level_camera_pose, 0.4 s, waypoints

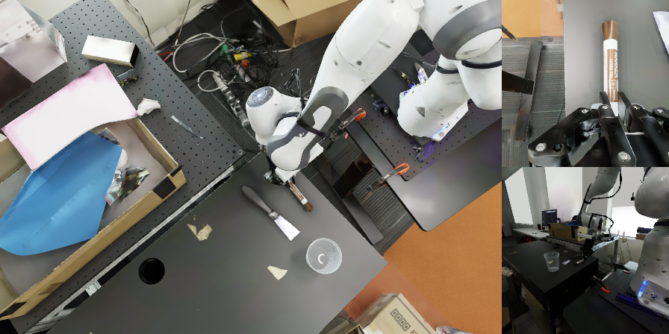R 119 1104 278, 28 88 -38, -78 -2 -63, 16. Camera 1131, 0 96 28, 100 0 0
R530776320528588462422498437016

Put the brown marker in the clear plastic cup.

R531742311494599492439490422000
